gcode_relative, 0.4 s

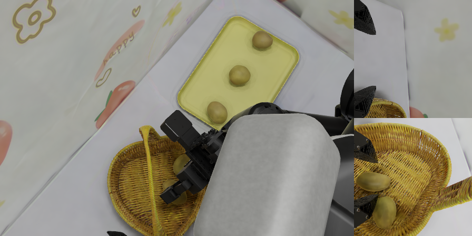R 210 18 61, 21 38 -90, -10 -91 -41, 60. L 279 233 106, 82 -11 -56, -15 -99 -2, 92. Camera 169 59 1116, 12 -17 -98, -81 -59 0

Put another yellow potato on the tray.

T1 G91 G1 X-6.2 Y4.4 Z-23.7 A-6.3 B0.4 C-0.3 S61.3
